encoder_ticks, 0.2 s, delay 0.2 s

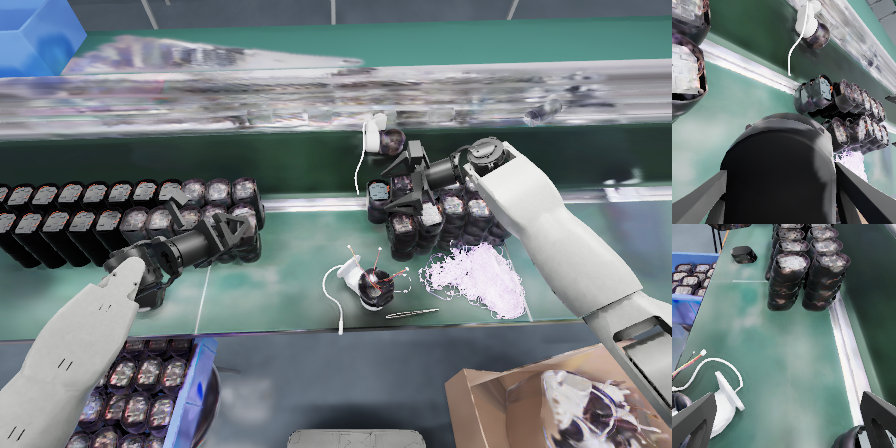R joints -30 -28 34 77 -12 -10 71, 626 -51 246, -1 89 -46, 100 1 0, 89. L joints -15 45 -2 -115 99 34 -17, 518 270 258, 69 -51 -51, 0 -70 71, 62. Torso joints -88. Base. Head 0 58. Camera 160 60 834, 54 1 -84, 0 -100 -1
1703,1724,2433,2921,1907,1939,2860,89,1878,2561,2031,738,3172,2430,1850,62,-88,0,0,2048,2048,2707

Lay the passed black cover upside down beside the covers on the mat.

1604,1716,2530,2875,2039,1862,2873,90,1784,2653,2051,760,2989,2395,1866,40,-88,0,0,2048,2048,2707
